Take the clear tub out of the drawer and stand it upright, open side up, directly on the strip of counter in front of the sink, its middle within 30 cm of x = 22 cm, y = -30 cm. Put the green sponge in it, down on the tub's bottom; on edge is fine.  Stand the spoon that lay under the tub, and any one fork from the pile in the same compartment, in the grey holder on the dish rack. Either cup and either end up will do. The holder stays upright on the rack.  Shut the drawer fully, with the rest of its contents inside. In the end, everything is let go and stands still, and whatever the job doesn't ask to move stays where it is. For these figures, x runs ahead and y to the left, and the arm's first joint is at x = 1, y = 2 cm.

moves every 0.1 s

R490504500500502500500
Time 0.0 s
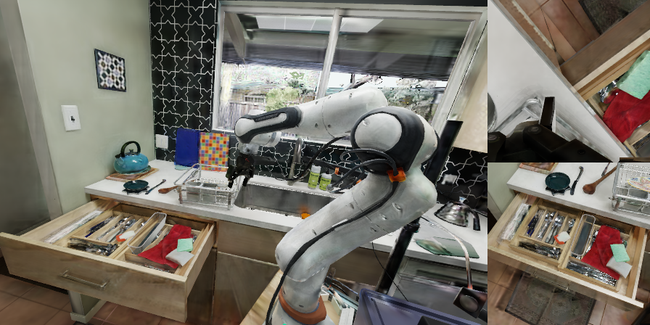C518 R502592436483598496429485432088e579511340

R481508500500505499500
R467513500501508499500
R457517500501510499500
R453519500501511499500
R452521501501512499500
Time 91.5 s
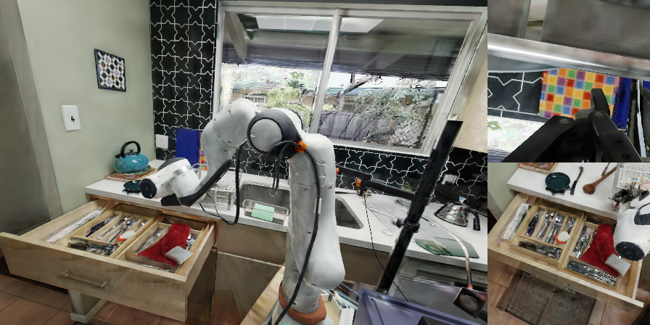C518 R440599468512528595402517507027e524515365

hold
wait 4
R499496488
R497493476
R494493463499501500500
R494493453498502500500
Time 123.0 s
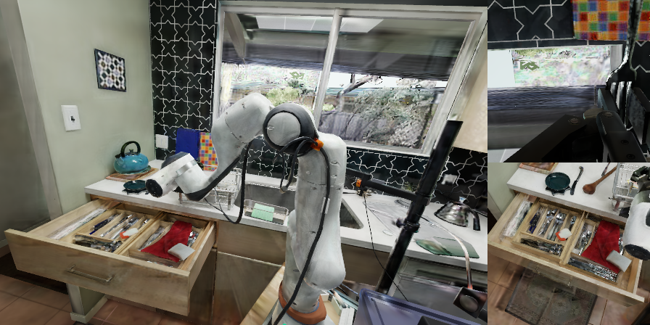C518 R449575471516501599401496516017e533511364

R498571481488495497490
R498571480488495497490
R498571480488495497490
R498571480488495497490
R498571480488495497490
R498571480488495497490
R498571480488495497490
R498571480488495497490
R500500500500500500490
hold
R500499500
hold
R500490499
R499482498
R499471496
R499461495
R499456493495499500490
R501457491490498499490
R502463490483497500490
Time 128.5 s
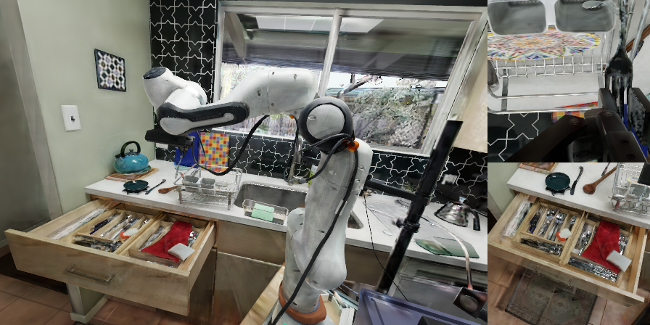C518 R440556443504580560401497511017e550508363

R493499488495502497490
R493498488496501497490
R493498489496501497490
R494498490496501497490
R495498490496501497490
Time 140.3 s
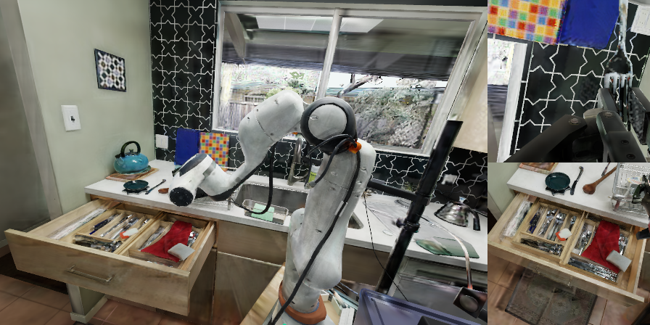C518 R442577457478505597405521477017e552508361

R507505500503500500490
R507505500504500500490
R507506500504500501490
R507505500504500501490
R506505500503500500490
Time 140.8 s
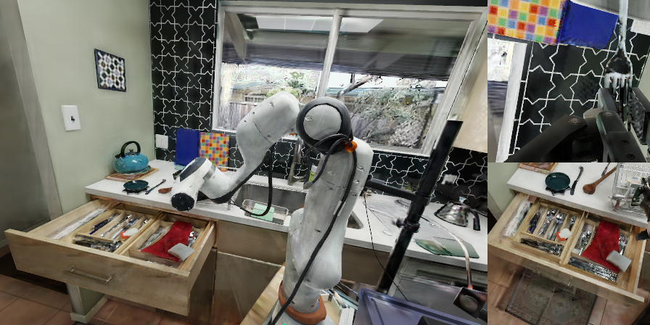C518 R443580457477504597405522477017e550508362

R506505500504499500490
R506506500504499500490
R507504500504500501490
R507502499
R506499498
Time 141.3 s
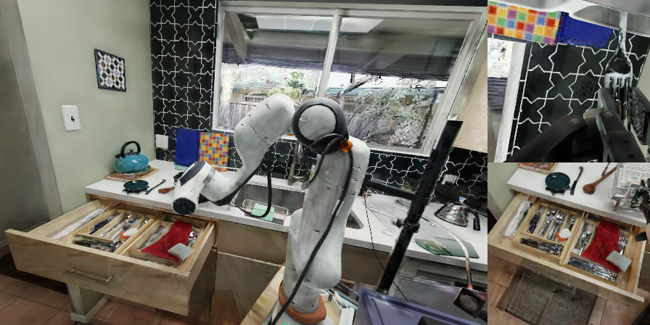C518 R443582458477502597405523477017e548508362

R505498498
R505497498
R504497497
R503498497
R502498497
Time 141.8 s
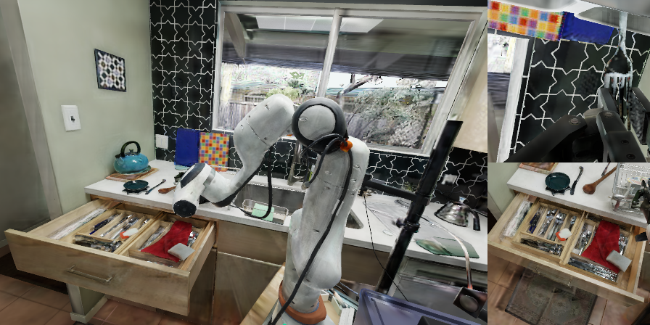C518 R444582458477500597405522478017e547508362

R502498498
R502498499
R502498499
R501498499
hold
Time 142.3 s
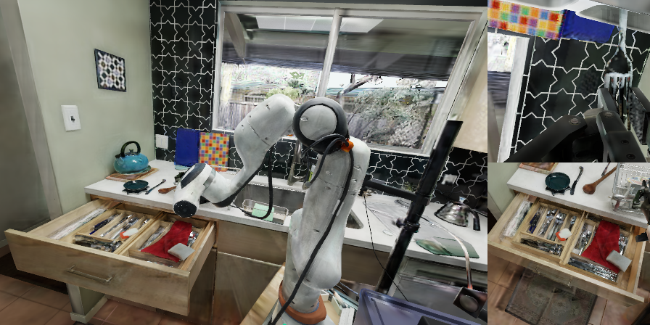C518 R444582458477499597405522478017e548508362

hold
hold
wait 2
R498502501500499497490
R496504501500499496490
R495506501500500495490
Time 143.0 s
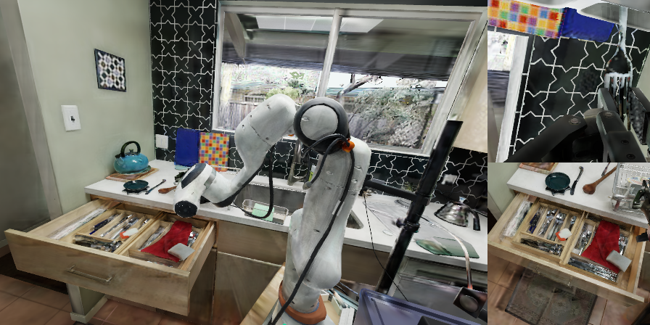C518 R444581457477499597405523478017e548508362

R494507502500500494490
R494507502500500495514
R494507503500500496511
R495506503499500497511
R495506503
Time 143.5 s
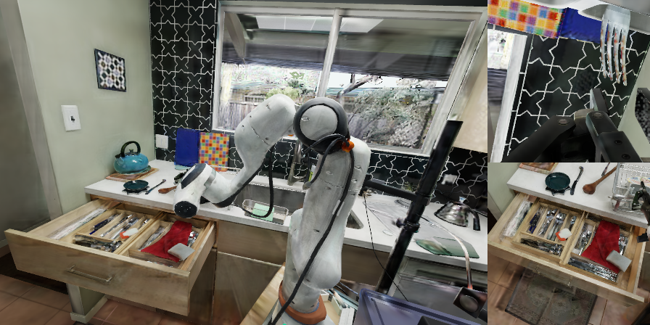C518 R444582457477499597406526478028e548508362

R495505503
R495505503
R495505503
R495504503
R495503503
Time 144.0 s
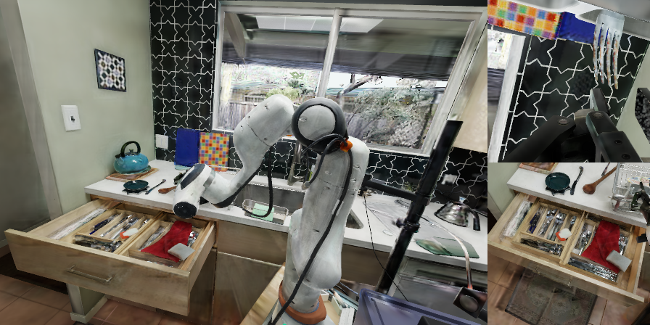C518 R443583457476500597407528477028e547508362

R497502502
R499501502
R501489502495502501500
R502477501491504502500
R507468499485507503500
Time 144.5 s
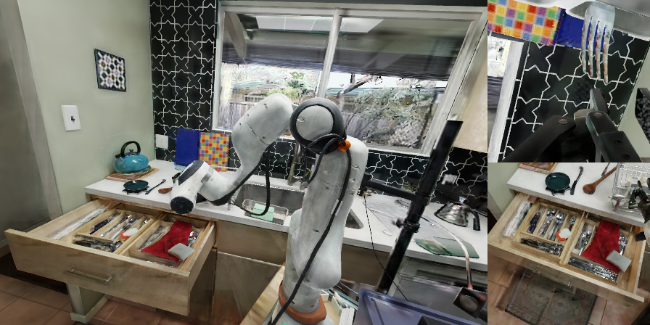C518 R441581458479505598406527478028e547508362

R511463496481508504500
R515471493477509505500
R518481491475509505500
R519493490474510505500
R519501489474510505500
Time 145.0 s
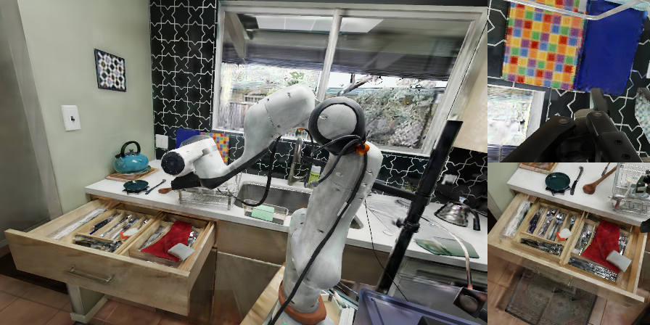C518 R444572457489529595403517483028e556507361

R519505488474510505500
R518507488473510505500
R517508488473510505500
R516509488473510505500
R516512488473510504500
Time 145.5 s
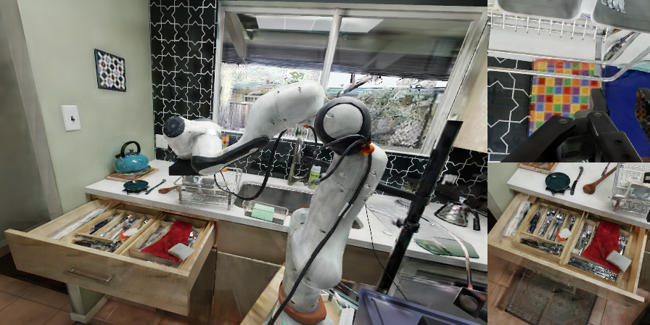C518 R450574455498561579400505493028e560507361

R515515488475510503500
R513514489481508502500
R511515490485507500500
R510516490487506499500
R509518490488506498500
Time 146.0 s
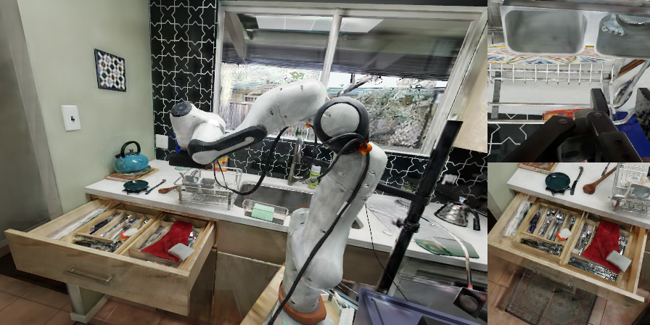C518 R452577453498576565400498500028e561507363

R508518491488506498500
R507519492488506498500
R507517492489506497500
R507513493492505497500
R507510492495504496500
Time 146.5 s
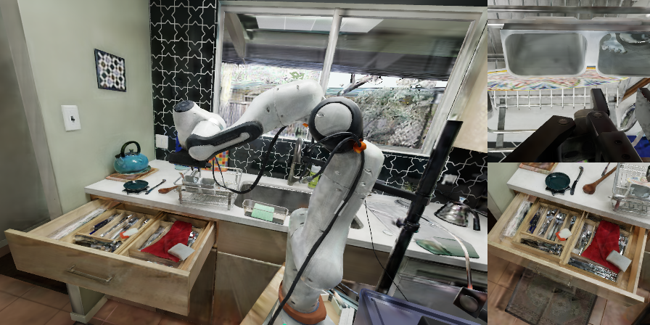C518 R452580454499582557400496503028e559508364

R508509491496503496500
R508509491496503496500
R509508491496503496500
R507507493497502496500
R505504496499501497500
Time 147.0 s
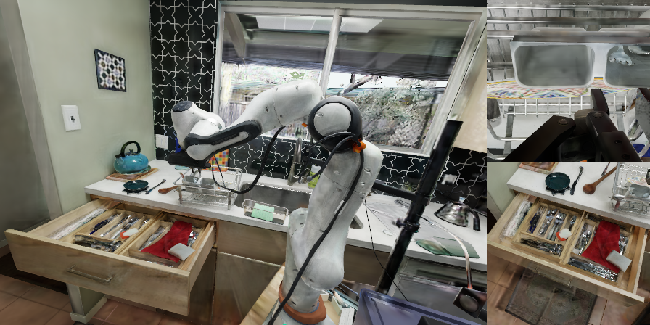C518 R453581452502584554400499505028e558508364

R503502498
hold
hold
hold
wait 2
R511504502499500502500
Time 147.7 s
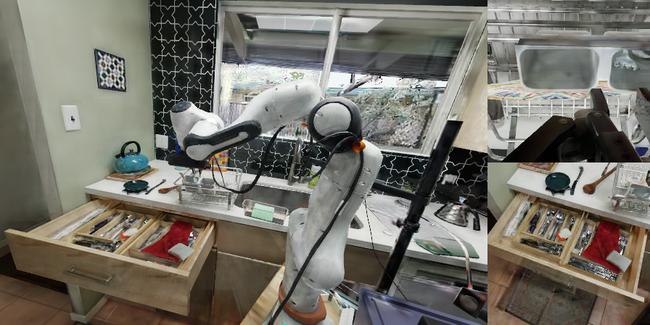C518 R454582451504584554400501506028e559508364

R522507503499499503500
R535512504498498504500
R545515503497497506500
R537512501498496507500
R538512499499496508500
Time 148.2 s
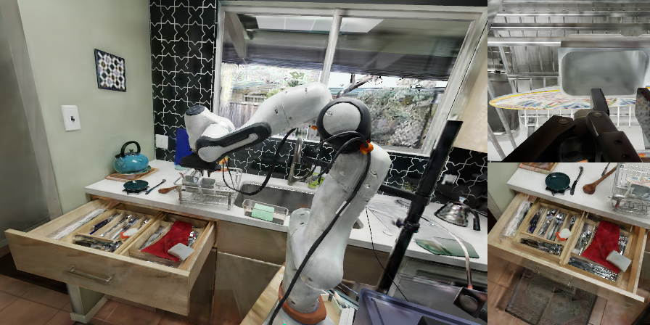C518 R465586455503586550400499508028e566508364

R536512498499495508500
R528510497500495507500
R521512498501496506500
R515513500501496505500
R508516503502496504500
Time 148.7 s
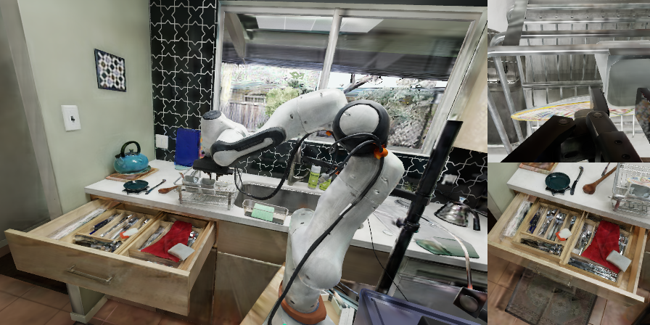C518 R474590455499588548400495506028e575509363

R504518506502497503500
R502513505502497503500
R500513506502498503500
R499512507502498502500
R499512507503498502500
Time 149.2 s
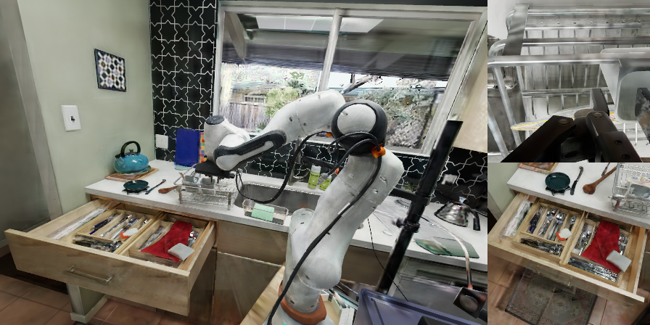C518 R474594457497588548400494505028e575509363

R499510506503498502500
R499510506503498502500
R499510506502498502500
R499511507502498502500
R499512507502498502500
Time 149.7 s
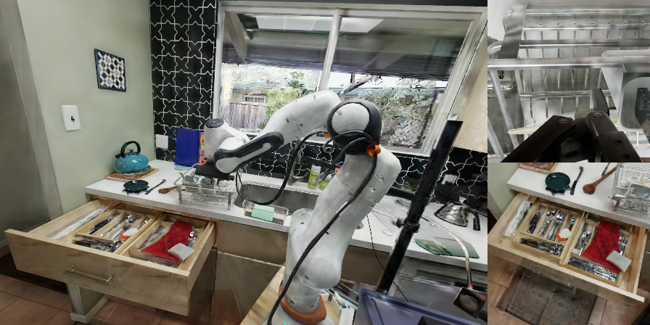C518 R474597459497588548400494505028e572509364

R499509505502498502500
R499507504503498502500
R499504502503498502500
R499503502503498502500
R499503501502498503500
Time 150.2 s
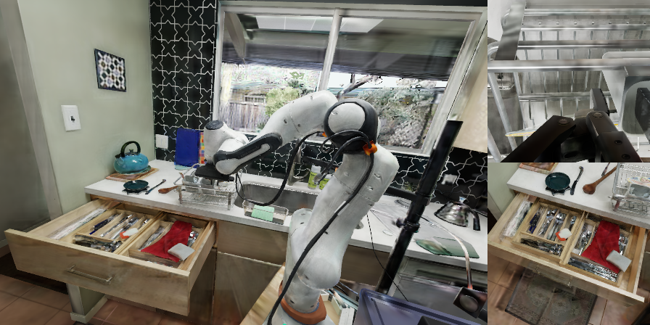C518 R474598460497587548400495504028e571509364

R499503501502498503500
R501503500
hold
hold
R499498498
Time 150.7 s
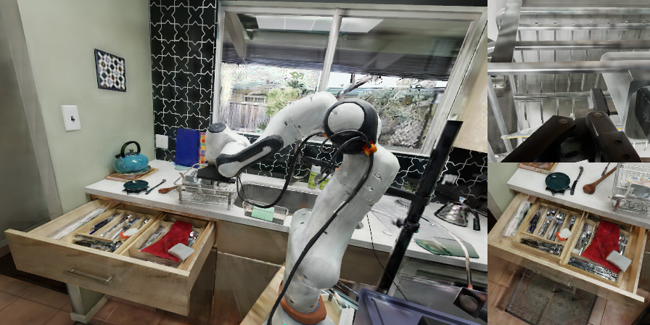C518 R474600460495587549400493502028e571509364

R499497498
R500497498
R501498499
R501499499
hold
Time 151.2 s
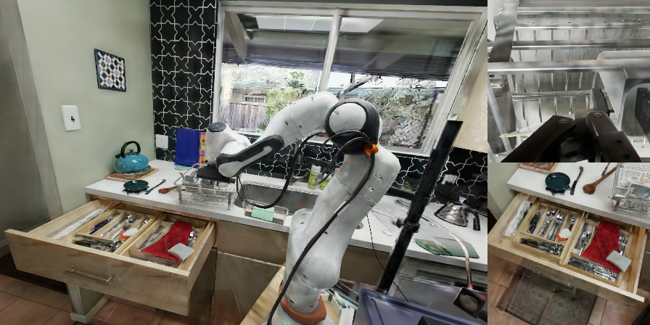C518 R474599460494587550400492503028e572509363

hold
hold
hold
R501500500500501499472
R501500500500501499472
R501500500500501499475
